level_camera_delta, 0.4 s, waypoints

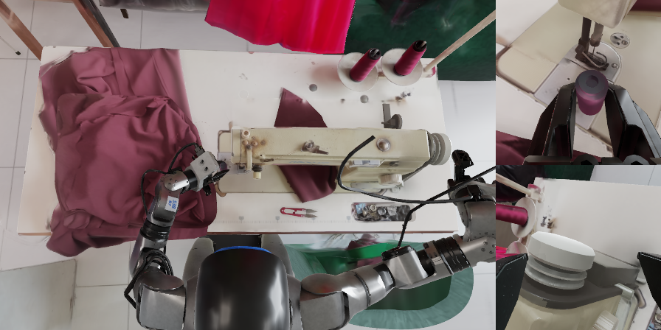R 509 645 125, 36 67 65, 32 57 -76, 82. L -12 821 157, 75 54 39, 50 -7 -86, 20. Camera 859, 6 98 20, 100 -7 0

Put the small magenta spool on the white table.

R500500500500500500500 L498497495500500499480
